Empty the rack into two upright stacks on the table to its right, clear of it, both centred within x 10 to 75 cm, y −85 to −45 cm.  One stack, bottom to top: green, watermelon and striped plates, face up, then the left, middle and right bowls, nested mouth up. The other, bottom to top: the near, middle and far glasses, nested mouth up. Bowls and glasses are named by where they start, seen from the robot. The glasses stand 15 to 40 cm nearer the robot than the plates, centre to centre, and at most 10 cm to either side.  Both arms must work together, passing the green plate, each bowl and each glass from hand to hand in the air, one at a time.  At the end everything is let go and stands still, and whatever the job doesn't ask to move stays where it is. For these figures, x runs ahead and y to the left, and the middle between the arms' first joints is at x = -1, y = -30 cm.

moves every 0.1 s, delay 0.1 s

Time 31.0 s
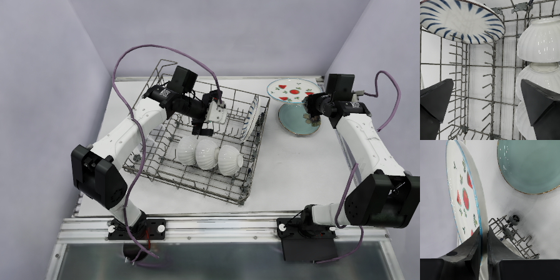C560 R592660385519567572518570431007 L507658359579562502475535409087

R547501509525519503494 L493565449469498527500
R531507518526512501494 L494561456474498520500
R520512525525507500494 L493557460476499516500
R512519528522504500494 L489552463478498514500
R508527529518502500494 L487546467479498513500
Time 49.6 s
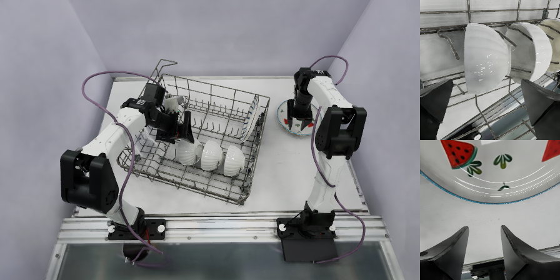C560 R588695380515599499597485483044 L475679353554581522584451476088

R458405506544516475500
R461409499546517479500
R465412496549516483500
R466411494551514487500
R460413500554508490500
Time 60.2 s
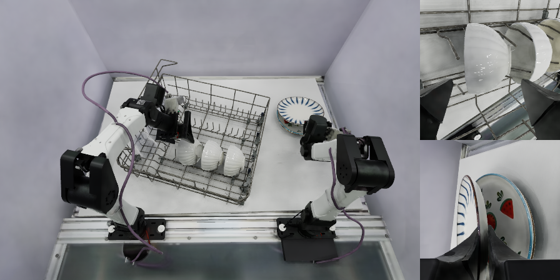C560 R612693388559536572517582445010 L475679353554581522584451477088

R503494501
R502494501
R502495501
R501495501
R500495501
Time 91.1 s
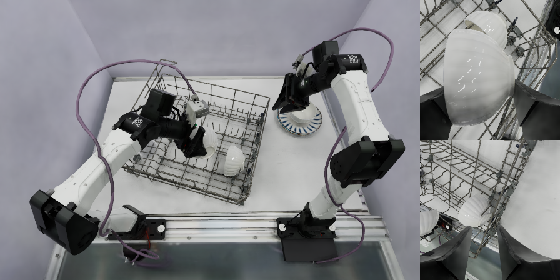C560 R556649369448582525585553503035 L494657336580558516537474411063

R475500489500492500500 L523505528554529514490
R475500488500492500500 L526506528555529514490
R475500487500492500500 L528506526554528514490
R475500487500492500500 L530502524555528514490
R476500487500492500500 L532499523555527513490
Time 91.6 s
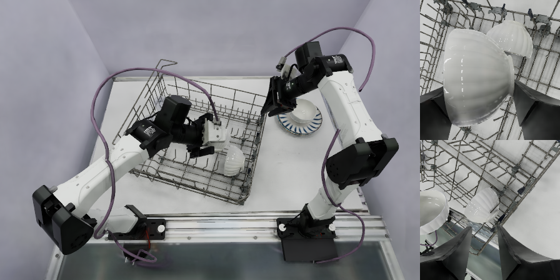C560 R545649365445582518584553513035 L503657340580558519499532405063

R476500487500492500500 L534497519554526513490
R476500486500492500500 L535498516553525512490
R480500488500493500500 L530502510541520510490
R485500490500495500500 L524506506529514508490
R493500495 L516506508518506506490
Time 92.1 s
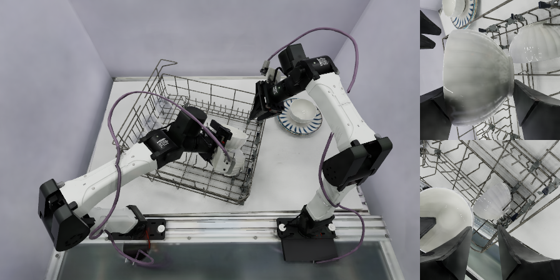C560 R535649359444582512582553523035 L514656340581555520466572440063

R498500498 L510506510512502504490
L506507511509499503490
L505507512507498503490
L504508511506498503490
L505507511505498502490
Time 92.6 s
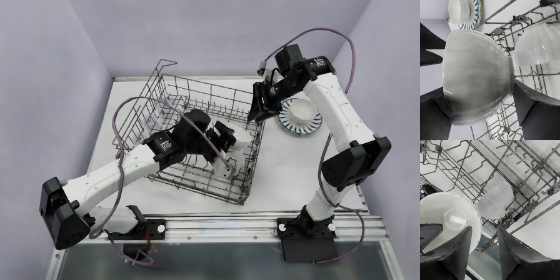C560 R534649359443582511581553524035 L516655340581555521461577449063

L504507509504498502490
L503504506503498501490
L501501503
L500498501
hold
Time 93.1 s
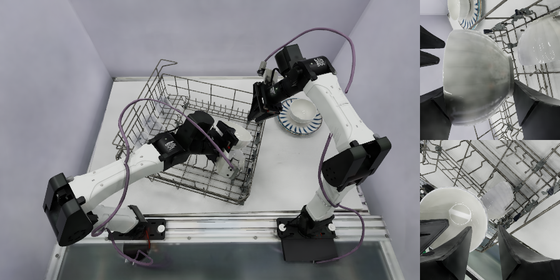C560 R534649359443582511581553524035 L517657343579556525460578451063

hold
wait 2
R495507501502501501500
R489514501504502502500
R486520495503502502500
R483519491504501503500
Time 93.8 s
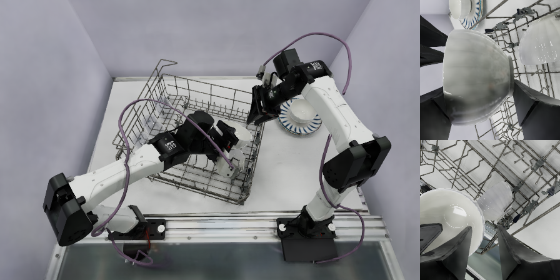C560 R533654357444582510582553522035 L517657343579555525461578452063

R486513491504501503500
R490510493503500503500
R493505497503500502500
R494503498503500502500
R495501498
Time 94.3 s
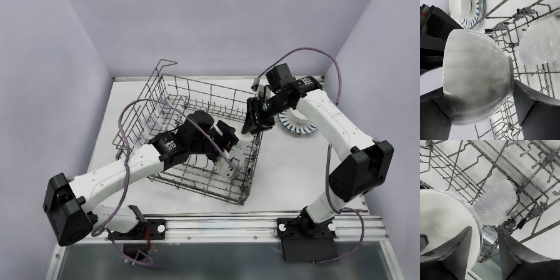C560 R530662353443582509582554521035 L517657343579555525461578452063

R496498498502499501500
R497496499503499501491
R497496500502499501491
R497496500502499501487
R497497500502500501494
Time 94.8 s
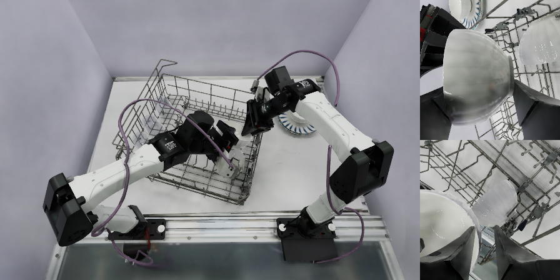C560 R529663352443582509581554521026 L517657343579555525461578452063

R497497500502500501491
R497497500502499501495
R497497500502499501480
R499498500502500500483
R500500500501500500490
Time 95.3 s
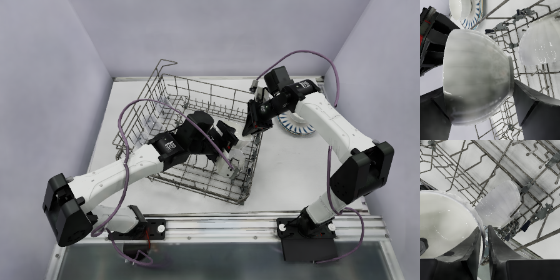C560 R528662351442581509580555522008 L517657342580555525461578452063

R502502502501500499495
R501502502501500499495 L500500500500500501526
R501502502501500499495 L499500500500500501526
R501502502 L497500499499500501525
L496502497
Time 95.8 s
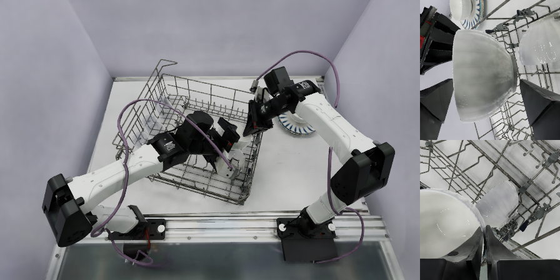C560 R529663352444582511582553521006 L517657342580555525461579452086

R498498498 L491502493497499503500
R498498497499498502495 L486502488496499505500
R506497501499498500495 L478498481492497505500
R514494506499498499495 L472495476490494505500
R536489516501506495495 L475496479481487503500
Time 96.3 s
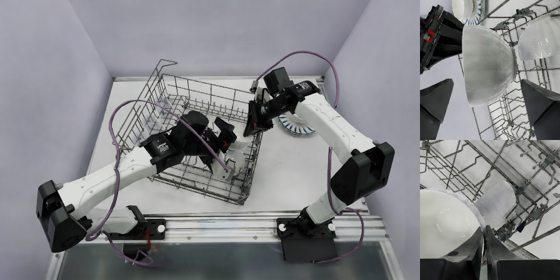C560 R529663352445583511582552523006 L513653339580555525462578451087

R555484526504513490495 L479499484474480502500
R574479532507522486495 L489510494465471502500
R584476531509527483495 L494522500458464503500
R586475533510529481495 L499531503454459504500
R586472535512530480495 L500534503453457505500
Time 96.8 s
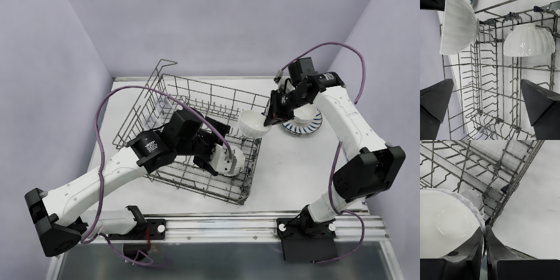C560 R551660363460588526591540507006 L509650335576559527479561424087

R584472541514530480495 L500531502455455504500
R584476545514530481495 L501527500457453503500
R583487550513529483495 L502526499459452503500
R581497558513528484495 L504526498460451503500
R578514563512526485495 L505526499462449504500
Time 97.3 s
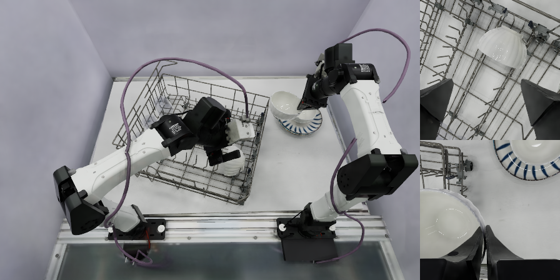C560 R581653376493588548596519479005 L512657337563573528524516404087

R575525564511524486495 L506525499464448504500
R572531559511522487495 L507525500467447504500
R571536553510521488495 L508525500469446505500
R560542541507518490495 L509526502473448505500
R550545532505514493495 L511526505477449506500
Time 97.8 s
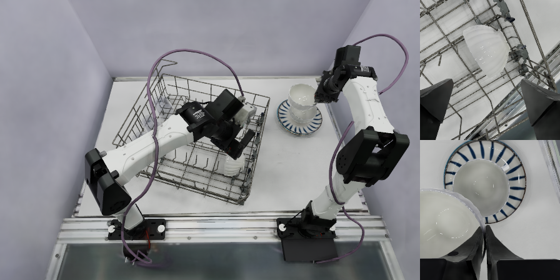C560 R606666394518583552590507458005 L517662338547583528572482433087

R532541519502510496495 L510531505484459508500
R519533511501506498495 L509535506489468510500
R512518508501504499495 L504536502495481512500
R509508508502504499495 L501535499498491513500
R509503509503504499495 L497525498500496511500
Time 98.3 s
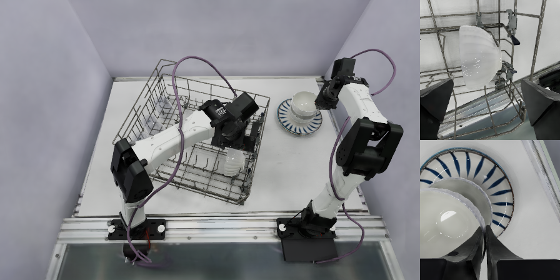C560 R613680397524584549587503451005 L524671339532590529592477469087

R509502508503504499495 L495518499500498509500
R509503507502504499495 L493515500500498508500
R508503506502504499495 L493515501500498508500
R508503505501503499495 L493515501500498508500
R506502504501503499495 L493515501500498508500
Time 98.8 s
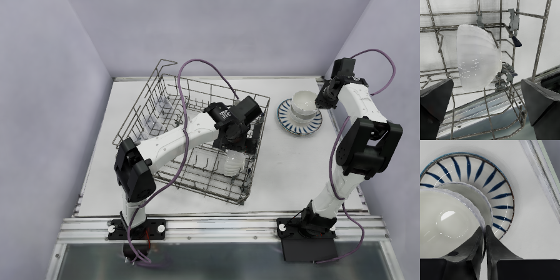C560 R614680398525583550587504450005 L524673339530591530593479470087

R504499503 L494514500499499507500
R502497502 L494510499499499506500
R500496502 L496505498499500504500
R500496501 L497500498
R500497501 L500497499
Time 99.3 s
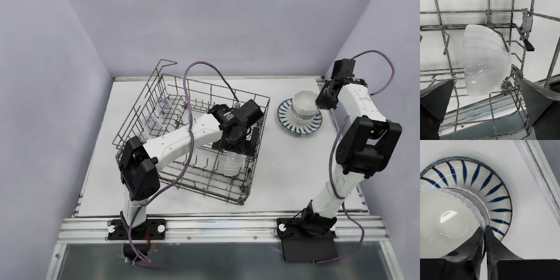C560 R616681399526583549586503448005 L522677339523593530595485472087

R499497501 L501497500
R499497501 L502497501
R499497501 L502497501
R500497501 L502497501
R500497501 L502497501
R500497501 L502498501
R500497501 L501498500
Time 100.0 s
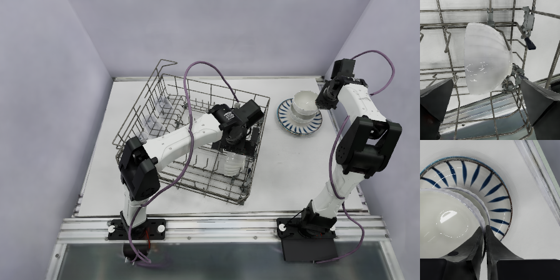C560 R616681399527583549585503448005 L522676339523593530595486472087

R500497501
R500498501
R499499500
hold
hold
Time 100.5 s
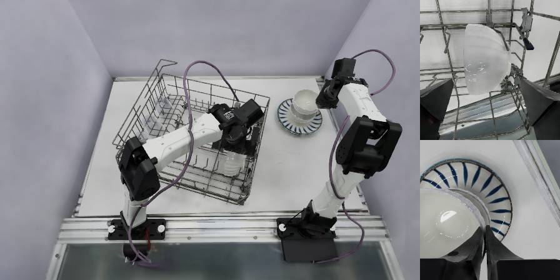C560 R616680399527583550586504448005 L522676339523593530595485472087

R498503502502498502495 L503504501500500497500
R497505504505497505495 L506508502500499494500
R497510503505497506495 L505514502500499497500
R499515499504497507495 L502518501501499500500
R499518495501498505495 L503514501
R499516494500499503495 L503516501502499502500
R497514496 L504518501502499502500
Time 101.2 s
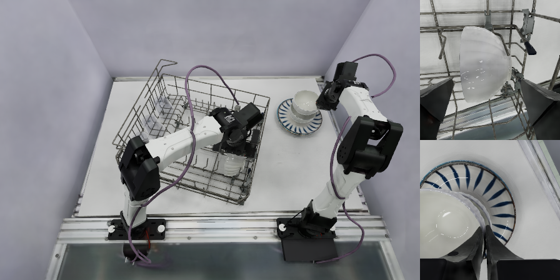C560 R617683400523582553586509449005 L523680339524592530595485472087

R497515496 L505519502502499502500
R496516495 L504523502
R496515495 L502526501
R496513494 L501525501
R496512494499499502495 L501522501
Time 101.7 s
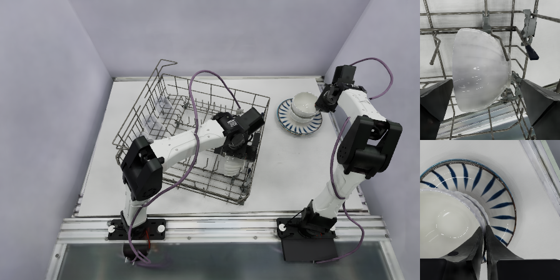C560 R617686400522581554586510449005 L525685338523592530595486471087

R496510494 L500517502501500501500
R496509494 L498514503501501500500
R496509494 L496511505500501497500
R496509494 L494509506499501493500
R496509494 L494504507498502488500
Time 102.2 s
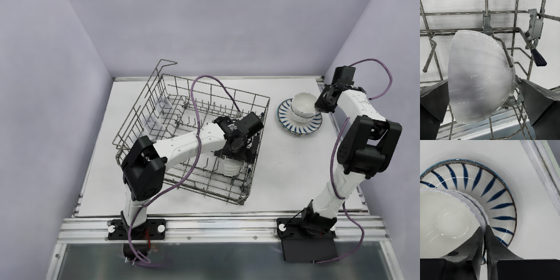C560 R617687400522581554586510450005 L524690338523593530595486471087

R496509493 L496496507497502482500
R497507492497499502495 L498488509498501478500
R497506491496499501495 L500485509499501477500
R498501495 L494491508498500481500
R498501495 L487497507498500485500
